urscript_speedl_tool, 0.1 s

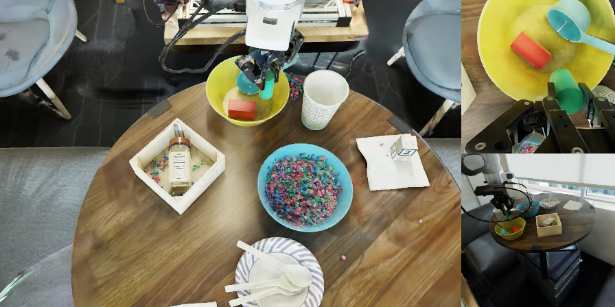R 70 603 466, 1 100 -2, 83 0 55, 29. Camera 728, 0 89 45, 100 0 0

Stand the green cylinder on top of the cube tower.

speedl(in_tool([0.000, 0.003, 0.004, -0.04, 0.03, 0.00]), a=5)
rq_move(254)
